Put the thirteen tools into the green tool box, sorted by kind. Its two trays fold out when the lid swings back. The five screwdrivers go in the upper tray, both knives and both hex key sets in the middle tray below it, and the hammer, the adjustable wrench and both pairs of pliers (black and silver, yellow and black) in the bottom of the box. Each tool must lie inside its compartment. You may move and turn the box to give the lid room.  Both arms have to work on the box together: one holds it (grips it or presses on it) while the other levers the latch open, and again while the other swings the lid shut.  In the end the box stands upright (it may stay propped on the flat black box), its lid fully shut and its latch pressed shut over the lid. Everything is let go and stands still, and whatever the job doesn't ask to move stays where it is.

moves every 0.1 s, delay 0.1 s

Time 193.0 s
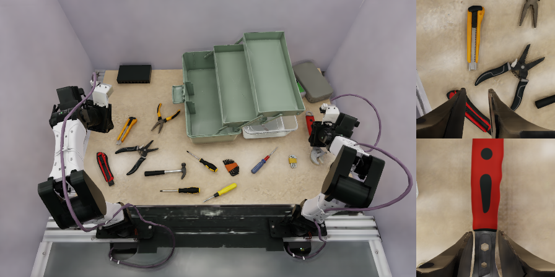C561 R611728375499572569600502500028 L408701372516577561597500475028

R503408491509508504490
R496415487506508506490
R486426482503507509490
R481431480501508510490
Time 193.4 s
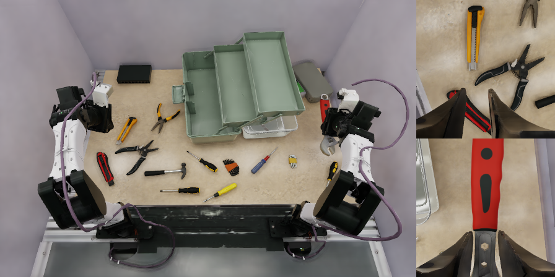C561 R612700375503563578600503494028 L408701372516577561597500475028

R476432481502508510490
R472429483503508509490
R464431485503508508474
R459433487503508507474
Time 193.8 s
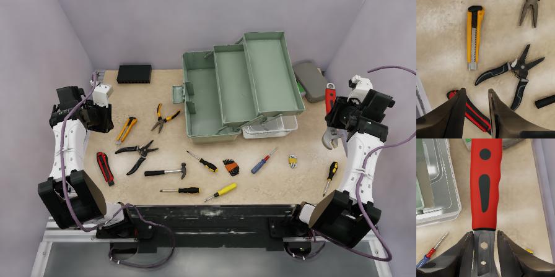C561 R605679371502560580599511490026 L408701372516577561597500475028

R453441489502508506474
R452447490502510505490
R456460492501510504490
R463468494501511503490
